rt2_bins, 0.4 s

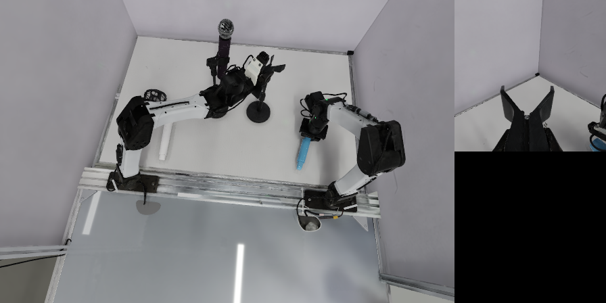R 260 -307 39, -2 -2 -100, 26 97 -2, 34. L 378 -88 295, 73 -67 -11, -68 -73 0, 28. Camera -195 9 986, 35 2 -94, 9 -100 1

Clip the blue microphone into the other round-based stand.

0 177 152 199 145 45 168 255 128 128 128 128 128 128 255
